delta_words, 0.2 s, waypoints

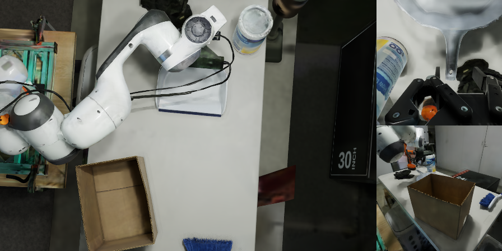R 44 1427 433, 2 97 25, -100 0 9, 60. Camera 1563, 1 100 9, 100 -1 0

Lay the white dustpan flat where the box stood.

R left 2 up 53 near 7 tipnear 1 close 1
